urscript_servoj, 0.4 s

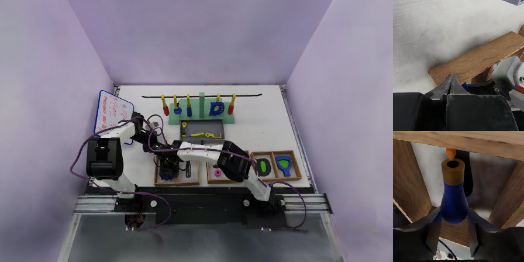R joints 68 129 101 -47 -9 68, 123 165 28, -5 30 -95, 2 -95 -30, 35. L joints -1 97 56 -48 35 -3, 246 205 54, 2 -57 -82, 2 -82 57, 0. Camera -165 7 950, 52 1 -86, 0 -100 -1
servoj([1.1853, 2.2524, 1.7618, -0.8159, -0.1535, 1.1894]) # right
rq_move(153) # right
servoj([-0.0106, 1.6851, 0.9854, -0.8445, 0.6081, -0.0484]) # left
rq_move(255) # left

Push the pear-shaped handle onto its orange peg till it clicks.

servoj([1.1865, 2.2412, 1.7609, -0.8179, -0.1377, 1.2011]) # right
rq_move(255) # right
